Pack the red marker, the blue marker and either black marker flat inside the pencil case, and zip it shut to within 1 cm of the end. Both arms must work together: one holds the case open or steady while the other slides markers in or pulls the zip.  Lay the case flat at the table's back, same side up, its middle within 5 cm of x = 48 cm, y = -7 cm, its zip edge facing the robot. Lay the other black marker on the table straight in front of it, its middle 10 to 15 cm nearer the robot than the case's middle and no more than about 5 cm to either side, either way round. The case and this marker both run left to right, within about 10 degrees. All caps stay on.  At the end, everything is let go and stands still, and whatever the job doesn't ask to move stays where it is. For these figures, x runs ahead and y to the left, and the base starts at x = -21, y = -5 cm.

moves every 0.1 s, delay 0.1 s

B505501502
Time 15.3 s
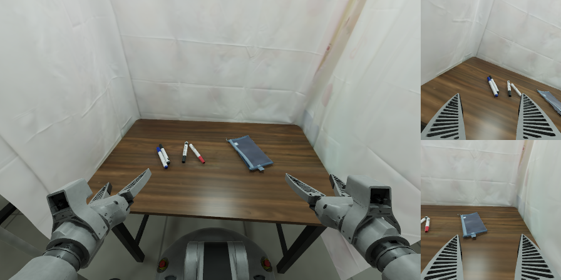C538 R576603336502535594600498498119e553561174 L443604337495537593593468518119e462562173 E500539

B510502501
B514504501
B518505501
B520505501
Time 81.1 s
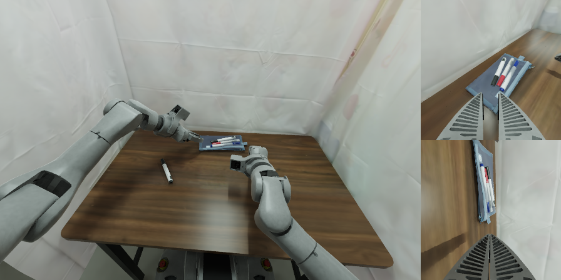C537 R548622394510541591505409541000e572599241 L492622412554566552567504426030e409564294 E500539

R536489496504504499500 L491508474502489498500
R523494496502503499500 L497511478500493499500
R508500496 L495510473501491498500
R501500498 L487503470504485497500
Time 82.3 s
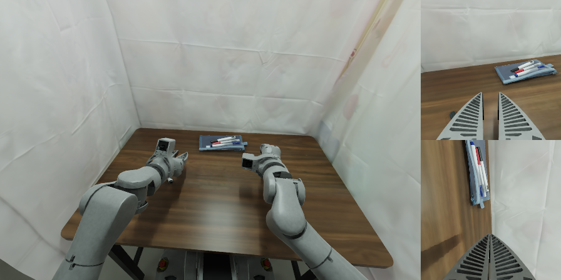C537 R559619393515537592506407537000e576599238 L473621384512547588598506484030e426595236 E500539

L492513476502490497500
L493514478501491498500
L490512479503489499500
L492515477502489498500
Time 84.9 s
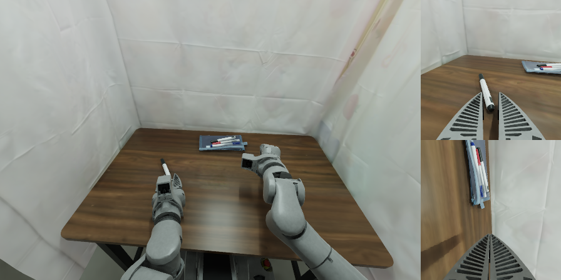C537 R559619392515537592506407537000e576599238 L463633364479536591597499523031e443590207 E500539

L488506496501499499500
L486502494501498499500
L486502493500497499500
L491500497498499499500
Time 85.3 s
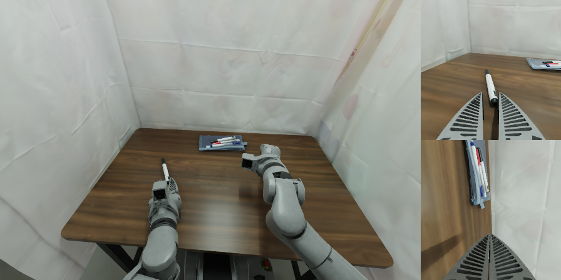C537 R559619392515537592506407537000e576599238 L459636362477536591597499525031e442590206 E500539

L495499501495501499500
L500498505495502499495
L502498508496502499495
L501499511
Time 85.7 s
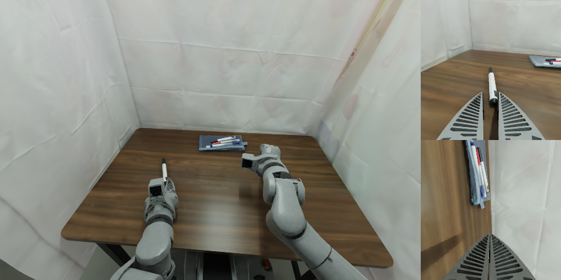C537 R559619392515537592506407537000e576599238 L457636362478541588597500524027e441590206 E500539

L499500512
L500500508500501499482
L501500504500501499482
L500500503500500499493
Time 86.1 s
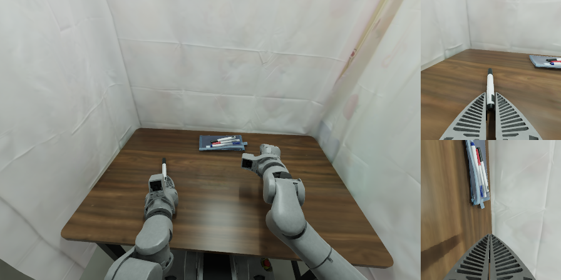C537 R559619392515537592506407537000e576599238 L457636365479542588597499523016e442591208 E500539

L500500503500500499493
L503486503500501500493
L505473504500502500490
L518476510501509500490
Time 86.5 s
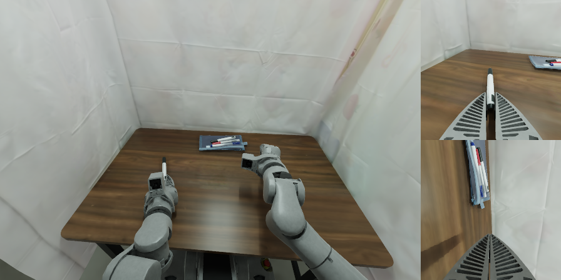C537 R559619392515537592506407537000e576599238 L457633365480543588597499523016e441591209 E500539

L529487515501514500490
L521494512500511500490
L522495513501511500490
L530496516501514500490
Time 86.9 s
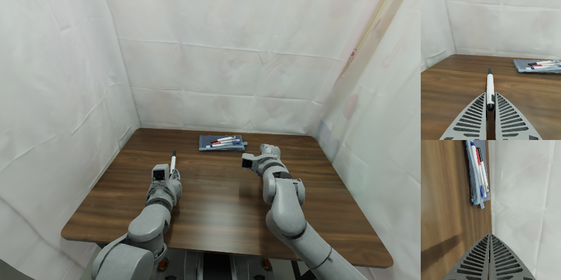C537 R559619392515537592506407537000e576599238 L467628369493543590600499508016e437592213 E500539

L526498514500513500490
L525497514500513500490
L530497516500515500490
L525497514501513500490
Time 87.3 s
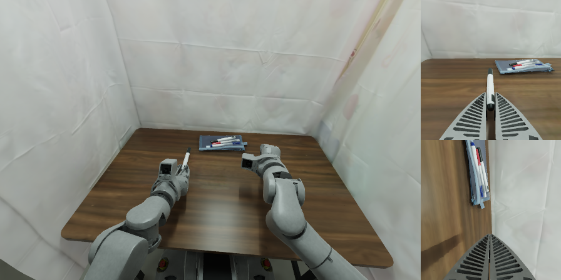C537 R559619392515537592506407537000e576599238 L479628374511543590599498488016e430593220 E500539

L525497515501513501490
L531497516501515500490
L526496515501513500490
L526496515501513500490
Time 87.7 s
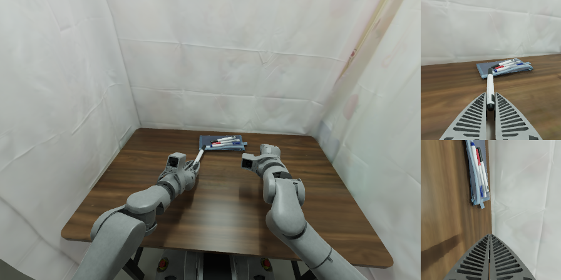C537 R559619392515537592506407537000e576599238 L490627379528542586595498470016e424593231 E500539

L531496516500515500490
L526496514500513501490
L523496514501514501490
L525498513502515501490e489494532
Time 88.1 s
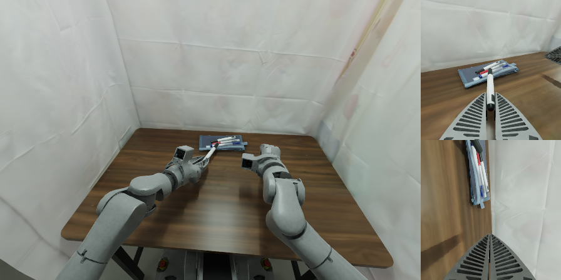C537 R559619392515537592506407537000e576599238 L501627383544543579588499452016e419592243 E500539

L517496512502512501490e493495526
L513496509503514501490
L512498508504517502490
L507500507506519503490
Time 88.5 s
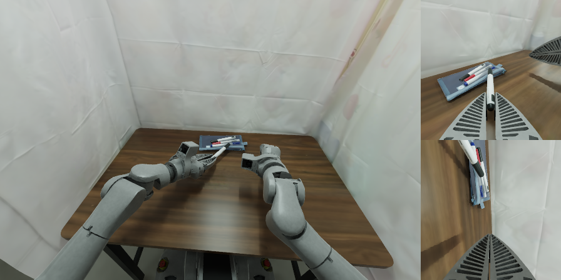C537 R559619392515537592506407537000e576599238 L509628385559542569576501435016e415589254 E500539

L504499506506519503490
L502499506506519503490
L503499506506519503490
L502499507507519503490
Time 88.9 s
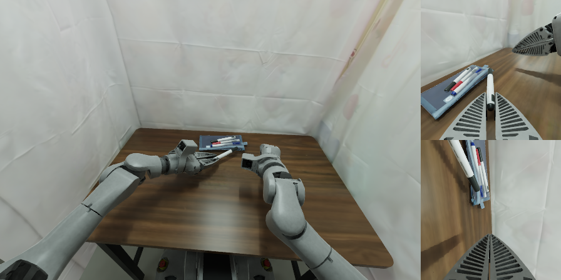C537 R559619392515537592506407537000e576599238 L512629385575540553555508417016e409583266 E500539

L501498507507519503490
L499496507504511502490
L500495508504510502490
L504499503505516502490
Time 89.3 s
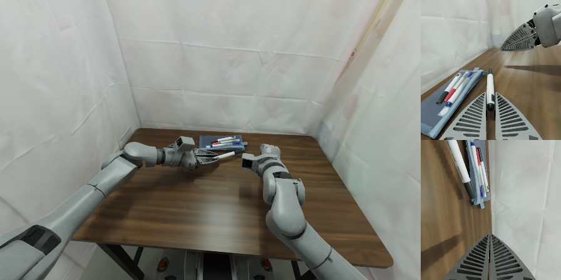C537 R559619392515537592506407537000e576599238 L512631386584540538535515407016e409577278 E500539

L502496506505511501490
L502494508505511501490
L505500502505516502490
L503495506504511501490
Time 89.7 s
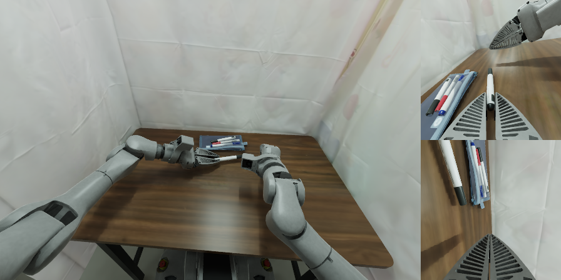C537 R559619392515537592506407537000e576599238 L513633385588541523516520403016e413573289 E500539

L503491508503504500490
L502496503
L501498500
hold
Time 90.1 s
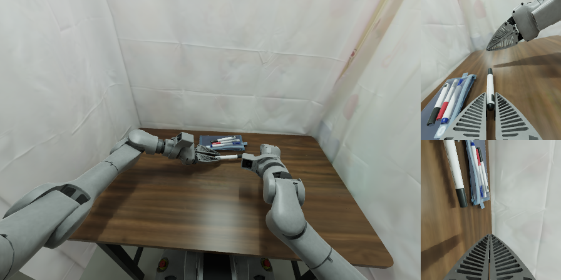C537 R559619392515537592506407537000e576599238 L513631387590540519510523403016e417569297 E500539

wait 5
L498504499
L497508499
L496511499
L497510500500501500490
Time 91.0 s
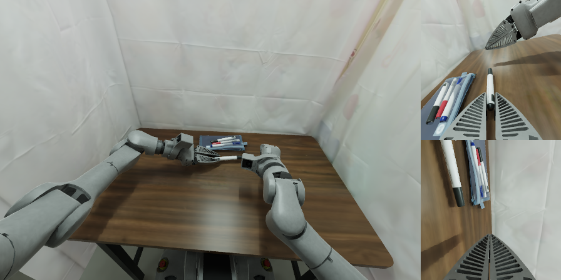C537 R559619392515537592506407537000e576599238 L513633386590540519509524403016e417569297 E500539

L499506500500501500514e502492509
L500501501500500500509e499492506
L498487502500499500507
L501477498
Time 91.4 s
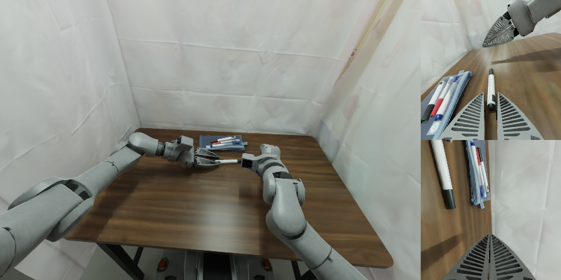C537 R559619392515537592506407537000e576599238 L513634386590541517507524403024e418567299 E500539

L503472495
L503474493
L501486496
L499498499e493496498
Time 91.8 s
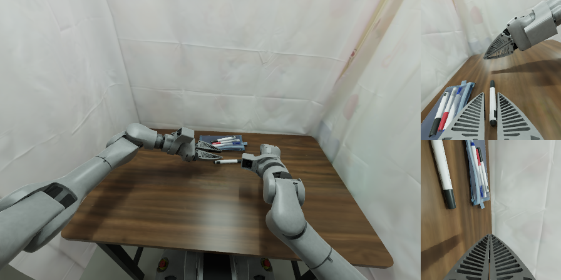C537 R559619392515537592506407537000e576599238 L515624384590541517507524403024e412566295 E500539

L499501501e496496500
L498498503
L499497503
L499498503
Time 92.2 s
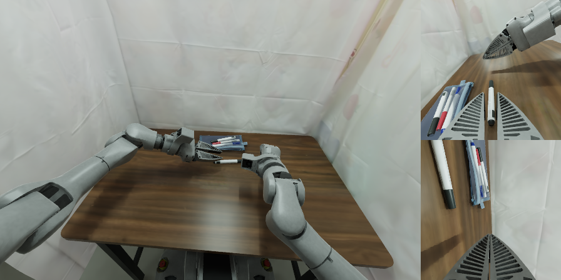C537 R559619392515537592506407537000e576599238 L514624383590541517507523403024e410566295 E500539

L500499502
hold
hold
hold
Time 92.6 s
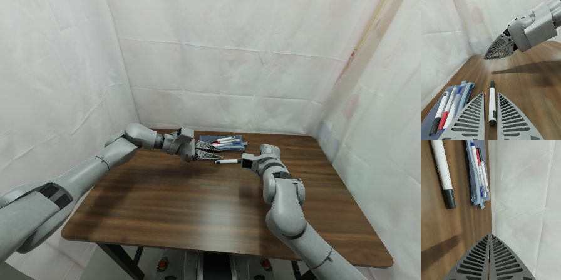C537 R559619392515537592506407537000e576599238 L514624383590541517508523403024e410566294 E500539

hold
hold
hold
hold
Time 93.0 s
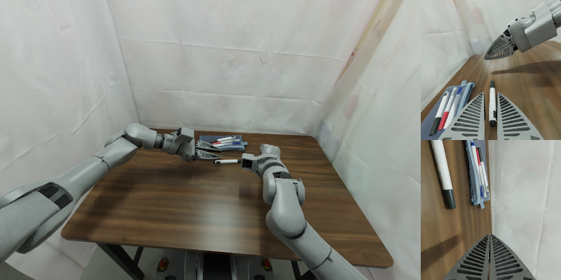C537 R559619392515537592506407537000e576599238 L514623384590540517508523403024e410566295 E500539

hold
hold
hold
hold
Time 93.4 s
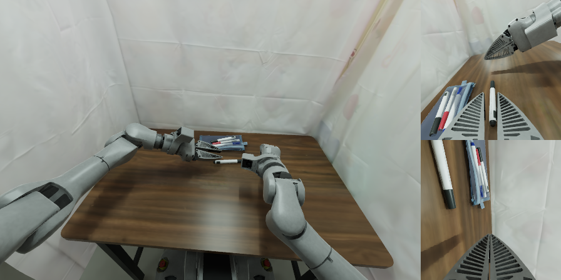C537 R559619392515537592506407537000e576599238 L514623384590540517508523403024e410566295 E500539

hold
hold
hold
hold
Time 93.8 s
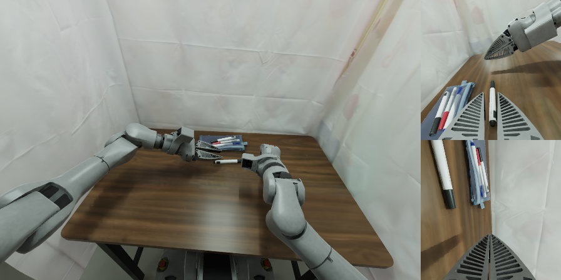C537 R559619392515537592506407537000e576599238 L514623384590540517508523403024e410566295 E500539

done
